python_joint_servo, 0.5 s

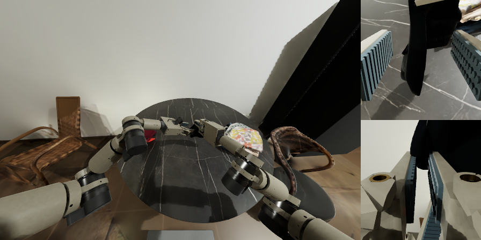R joints 154 -102 32 96 -10 -80 -33, 604 -97 287, 89 36 -30, -34 6 -94, 8. L joints -143 -112 145 -91 -12 71 -7, 589 -51 265, 49 -71 -51, -85 -51 -12, 45. Base. Camera 167 -1 650, 79 0 -62, 0 -100 0
right.servo_j([2.694, -1.786, 0.550, 1.684, -0.173, -1.389, -0.572])
right.gripper.move(0.008)
left.servo_j([-2.492, -1.951, 2.525, -1.585, -0.218, 1.238, -0.125])
left.gripper.move(0.045)
base.move(0.000, 0.000, 0.000)

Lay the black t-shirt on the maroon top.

right.gripper.move(0.000)
left.servo_j([-2.523, -1.931, 2.566, -1.522, -0.239, 1.164, -0.163])
